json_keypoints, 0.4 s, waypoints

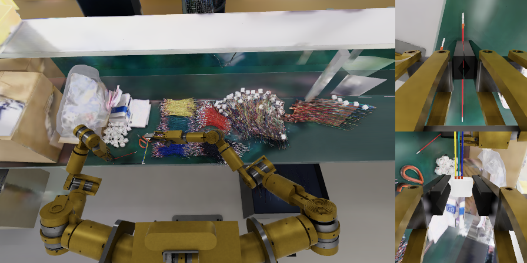R 486 237 191, 20 91 -37, 2 37 93, 28. L 431 504 15, 0 0 -100, 95 32 0, 1. Camera -14 -48 1226, 46 2 -89, -1 -100 -2
{"right": {"points": [462.4, 128.4, 235.2, 485.4, 228.2, 168.2, 486.4, 246.4, 213.0]}, "left": {"points": [431.1, 503.4, 135.0, 441.0, 507.1, 15.1, 421.5, 500.5, 15.0]}}

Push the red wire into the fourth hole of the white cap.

{"right": {"points": [459.5, 130.1, 237.0, 482.1, 235.5, 183.4, 482.6, 243.0, 201.9]}, "left": {"points": [431.1, 503.7, 170.1, 440.6, 507.6, 50.2, 421.5, 501.3, 50.1]}}
